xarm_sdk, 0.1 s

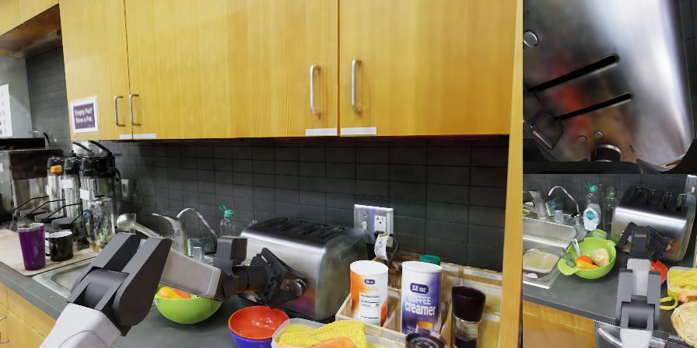R 691 38 109, 95 -22 -22, 12 -38 92, 54. Camera 0 -399 477, 78 61 -11, 61 -79 -3
arm.set_servo_cartesian([691.4, 37.6, 109.5, 103.6, -19.6, 72.3])
arm.set_gripper_position(618)

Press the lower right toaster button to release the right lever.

arm.set_servo_cartesian([690.1, 41.2, 120.9, 102.7, -20.8, 72.8])
arm.set_gripper_position(613)
